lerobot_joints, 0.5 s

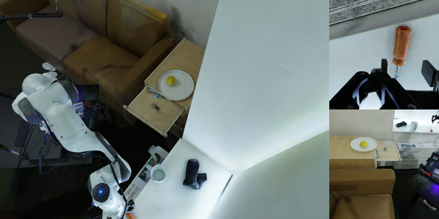R joints -34 37 -21 -103 19 153 -10, 426 -583 169, 13 -23 -96, 84 55 -2, 55. Camera 626 -601 1354, 2 46 -89, 100 -6 -1
{"j1.pos": -34.0, "j2.pos": 37.4, "j3.pos": -20.6, "j4.pos": -102.5, "j5.pos": 19.5, "j6.pos": 153.3, "j7.pos": -10.0, "grip.pos": 63}

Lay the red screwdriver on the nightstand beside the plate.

{"j1.pos": -35.3, "j2.pos": 39.2, "j3.pos": -19.6, "j4.pos": -99.6, "j5.pos": 20.6, "j6.pos": 152.5, "j7.pos": -9.6, "grip.pos": 63}
